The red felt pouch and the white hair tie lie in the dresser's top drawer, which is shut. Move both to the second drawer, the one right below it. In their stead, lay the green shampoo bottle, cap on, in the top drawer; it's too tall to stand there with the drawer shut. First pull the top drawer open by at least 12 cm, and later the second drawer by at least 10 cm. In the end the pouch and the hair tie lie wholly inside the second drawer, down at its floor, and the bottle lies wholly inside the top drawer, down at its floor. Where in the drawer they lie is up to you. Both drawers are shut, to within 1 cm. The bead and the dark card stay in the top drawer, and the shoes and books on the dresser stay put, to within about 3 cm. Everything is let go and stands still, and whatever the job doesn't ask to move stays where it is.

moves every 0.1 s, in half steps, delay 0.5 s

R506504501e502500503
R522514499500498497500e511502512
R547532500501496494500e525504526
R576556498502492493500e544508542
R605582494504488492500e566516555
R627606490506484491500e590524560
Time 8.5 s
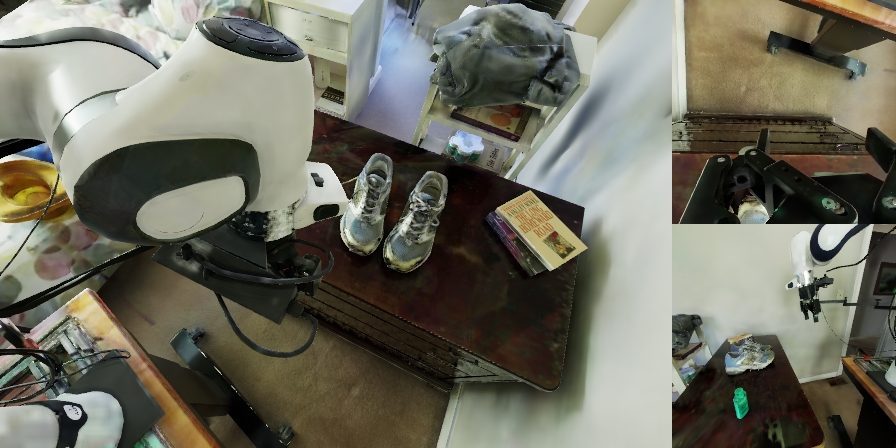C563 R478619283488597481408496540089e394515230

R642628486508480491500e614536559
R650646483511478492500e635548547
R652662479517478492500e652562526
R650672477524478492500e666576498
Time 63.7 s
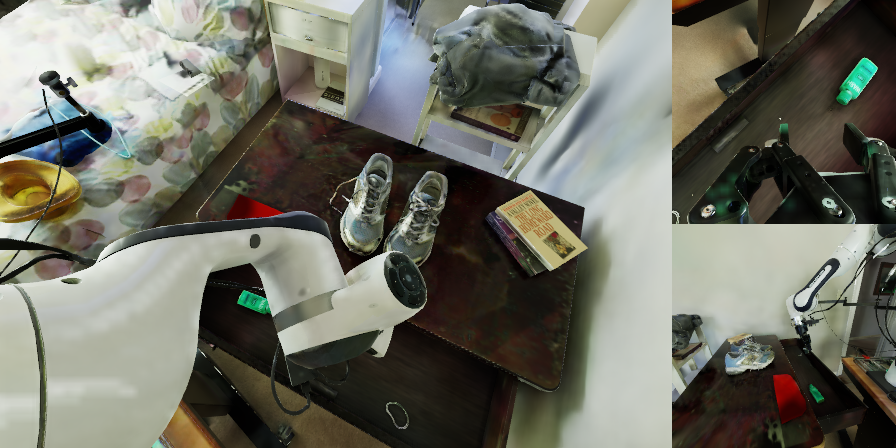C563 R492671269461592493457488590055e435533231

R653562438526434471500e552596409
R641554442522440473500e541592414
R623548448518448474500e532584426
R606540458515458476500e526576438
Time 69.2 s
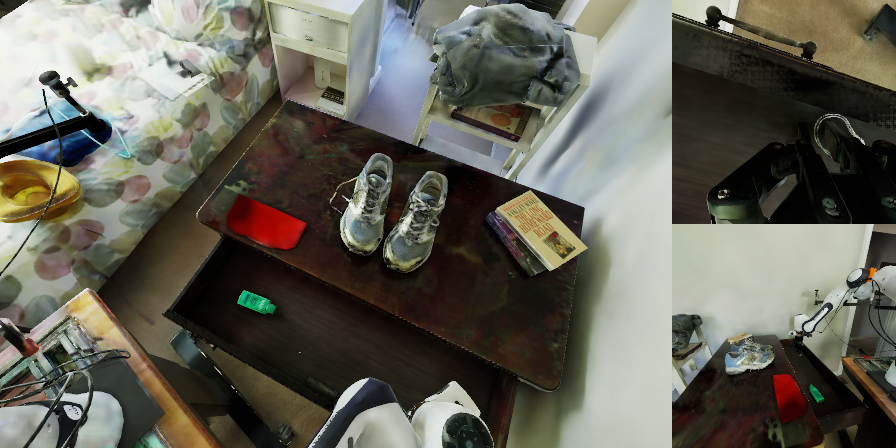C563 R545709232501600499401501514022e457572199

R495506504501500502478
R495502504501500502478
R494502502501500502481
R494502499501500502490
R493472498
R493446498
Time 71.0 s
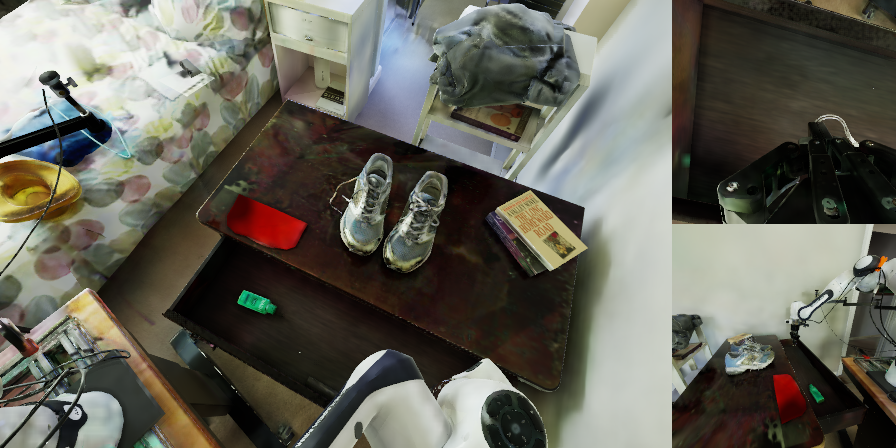C563 R550682246503600503402502521003e453560201

R496440551494512505497
R496438555494514505497
R497436560495514506497
R496442548495512506497
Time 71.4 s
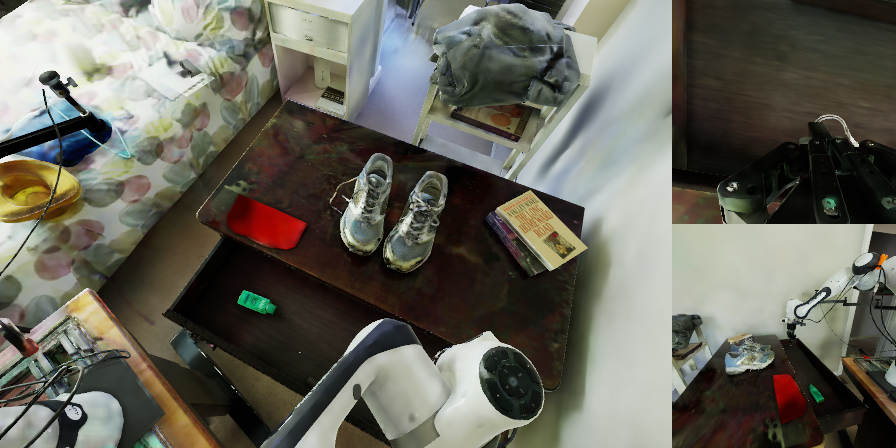C563 R551678256502600503404502528003e454559206

R494444542495510506497
R494450535495510506497
R494454529496508505497
R492458526496506505497
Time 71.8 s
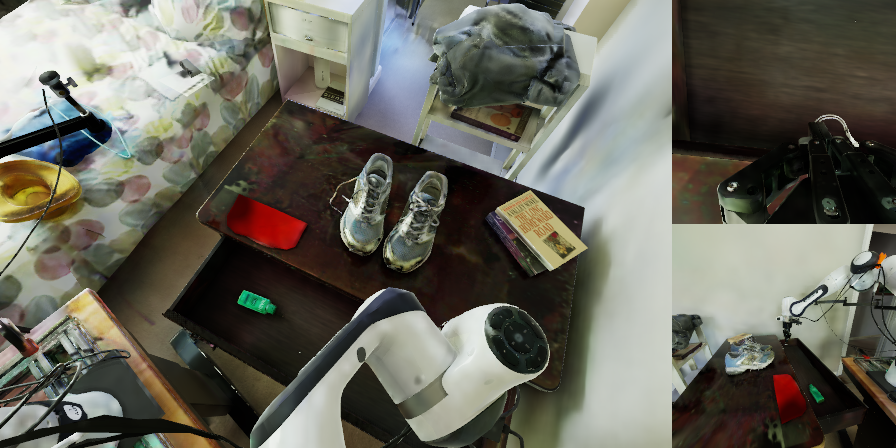C563 R552674266503600502406502534003e455559212

R491462522496506505497
R490464517496506505497
R491466514496504505497
R490468513496504505497
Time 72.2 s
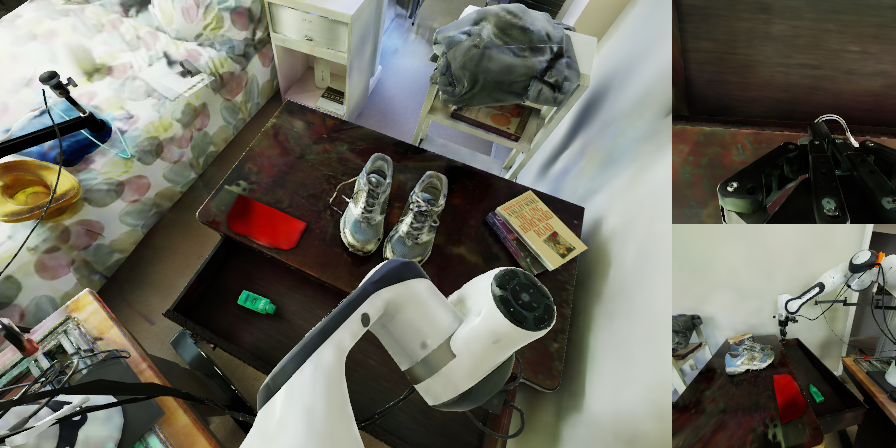C563 R554670273502600501408502538003e456559216

R490468513498504507497
R490470513498504507497
R489472508498502507497
R488476504496502505497
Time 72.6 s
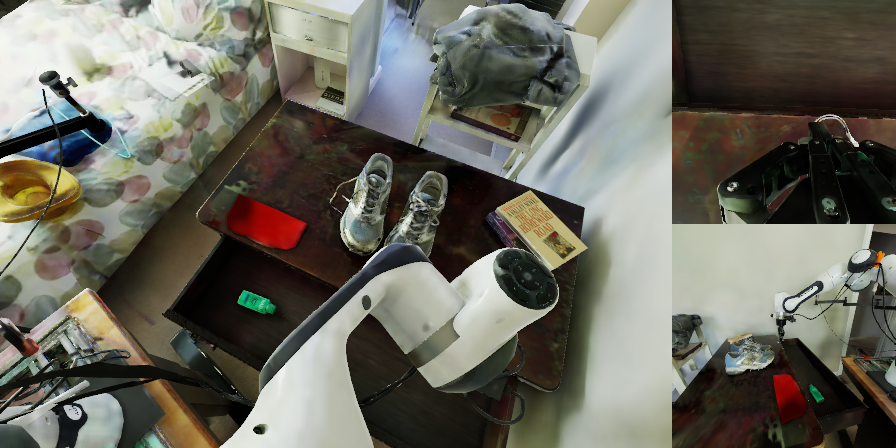C563 R555668277503600501409502541003e456559219

R487478500496502505497
R488478497496500505497
R488478497496500505497
R488478497496500505497
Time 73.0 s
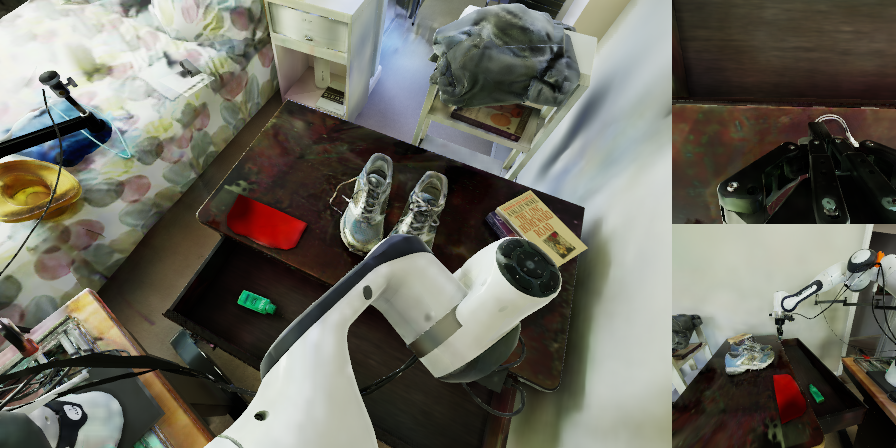C563 R555666279503600501409502542003e457559220

R489478496
R492482496
R494486492
R495490494
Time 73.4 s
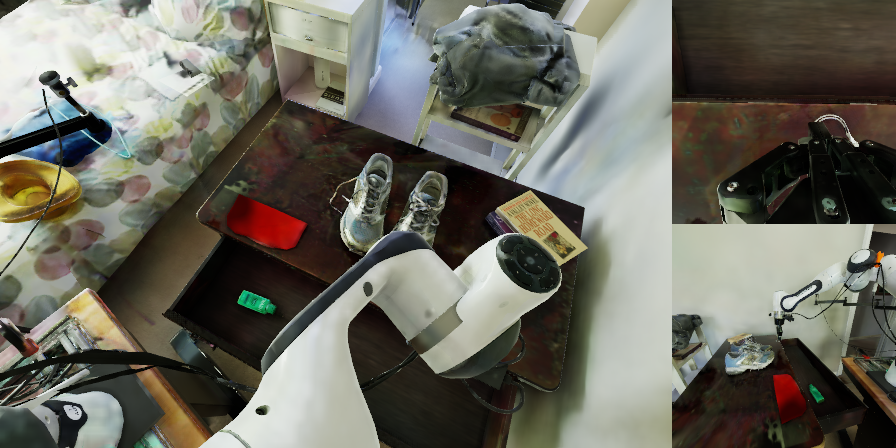C563 R555666279502600501410502543003e457559221

R495496494
R495502496
R496504498
R494504499
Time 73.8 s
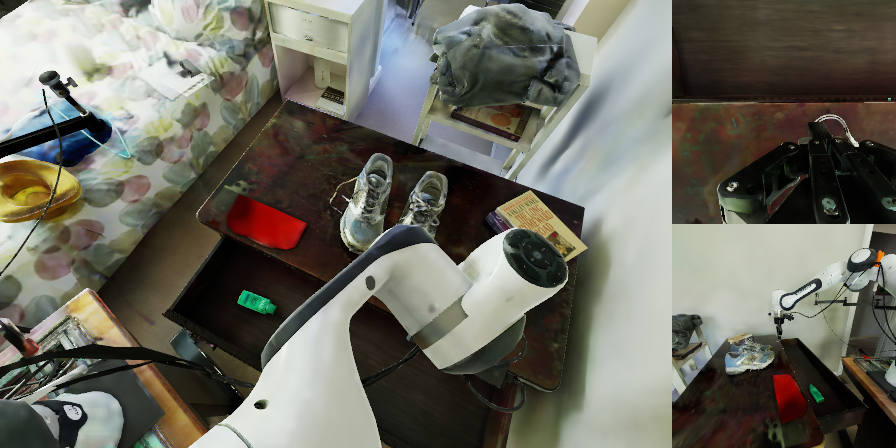C563 R554664280500600500410500544003e456558222

R496504501
hold
hold
hold
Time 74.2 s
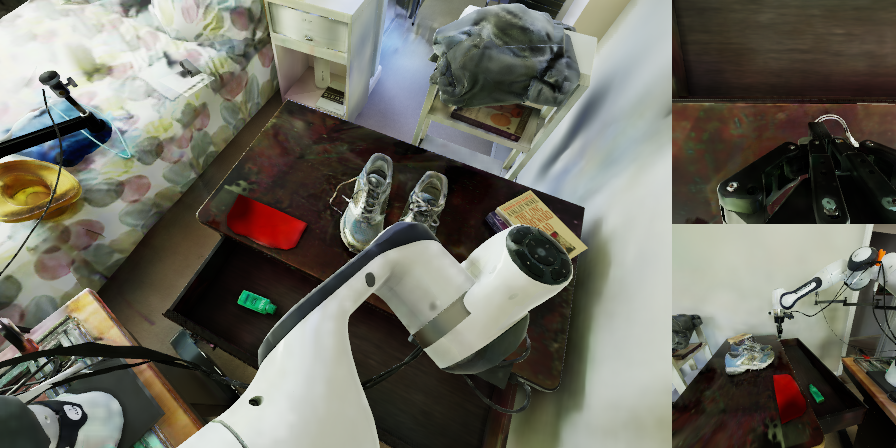C563 R554663279500600499410501543003e456557222

hold
hold
hold
hold
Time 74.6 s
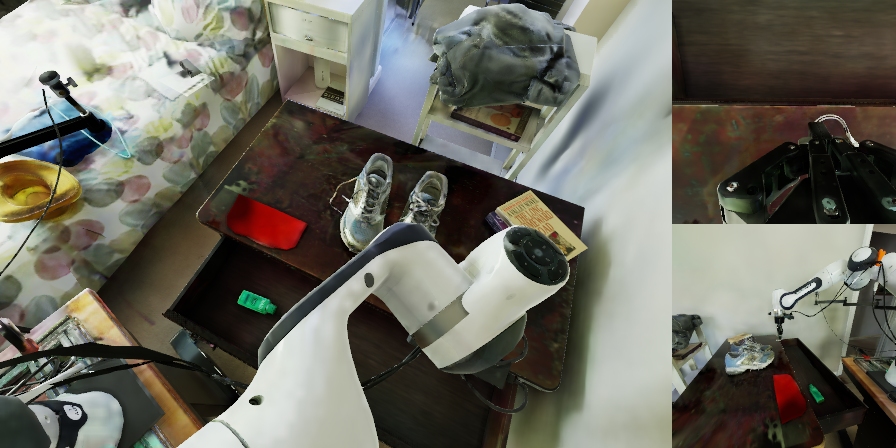C563 R553664279500600499409500542003e456557222

hold
R504520515
R508534527
R508546534
R512550539
R516550531
R518546521
R522540513
R524536509
R524532509
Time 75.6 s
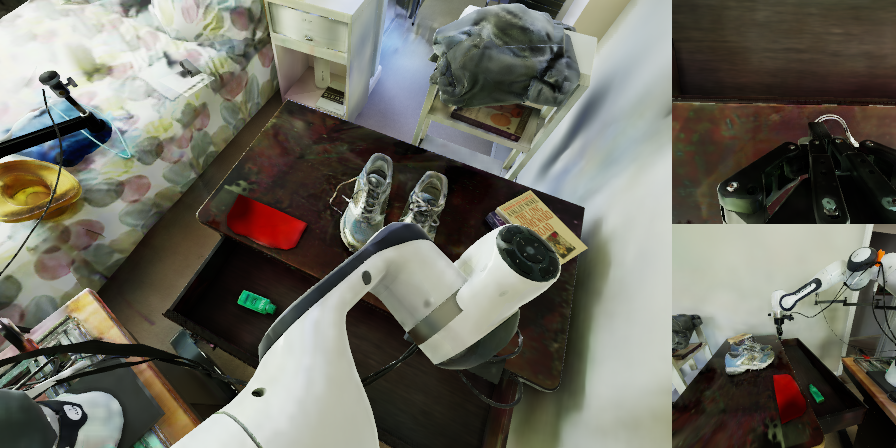C563 R552667282500600499409500541003e457558223

R524530509
R523532510
R523530510
R523526510
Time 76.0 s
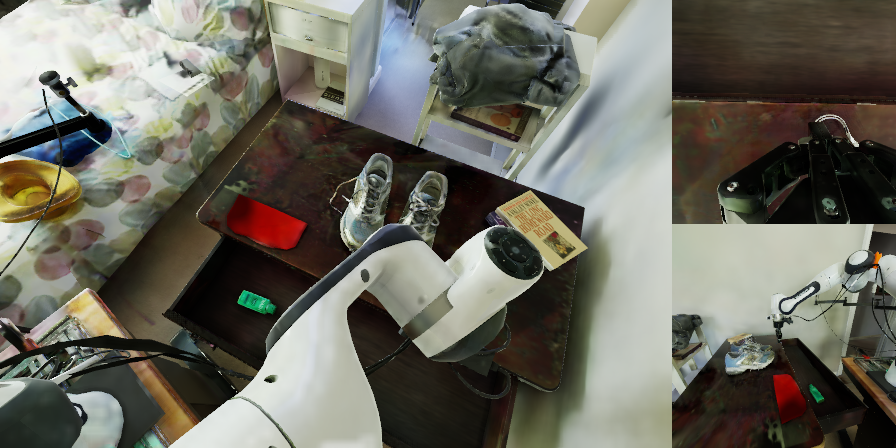C563 R551672283499600500409499541003e458561224

R523520510
R523516510499502496519
R523516510499502496519
R517514510500502497517
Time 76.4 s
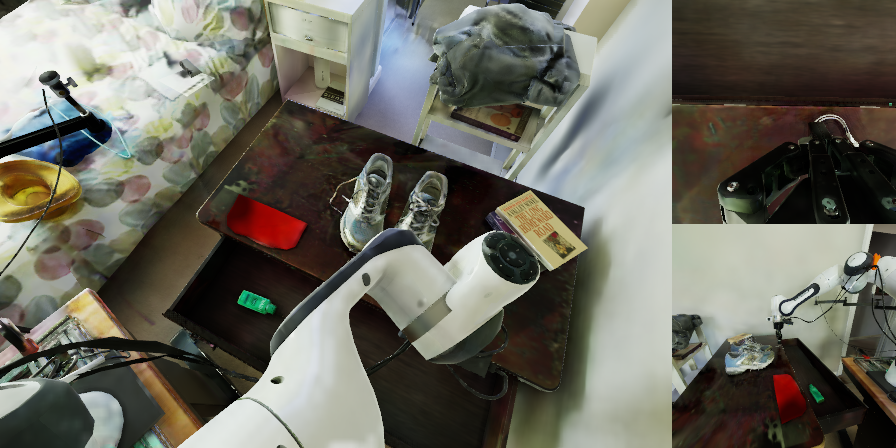C563 R552674283499600500409499541003e458562224

R513512508500502500508
R508506504
R504500499
R500496497
